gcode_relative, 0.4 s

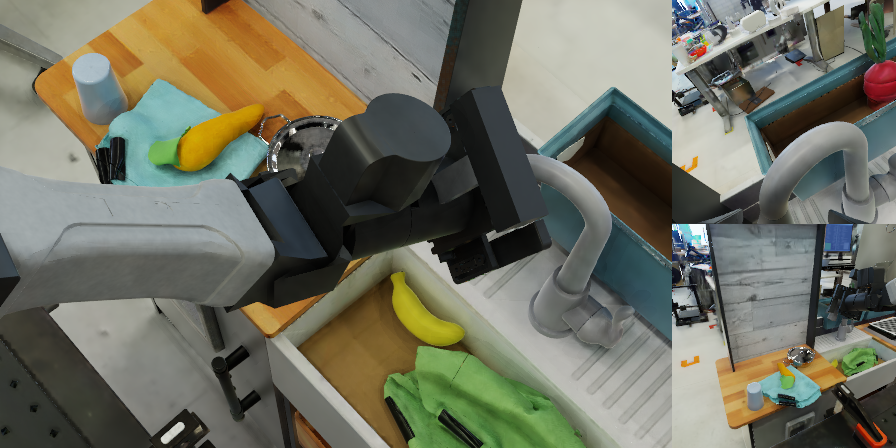R 681 -117 148, 91 -21 -37, -33 -89 -31, 74. Camera 328 -326 822, 30 36 -88, 76 -64 0

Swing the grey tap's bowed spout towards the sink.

G91 G1 X-0.2 Y-0.1 Z-0.4 A-0.2 B-0.1 C0.0 S51.0
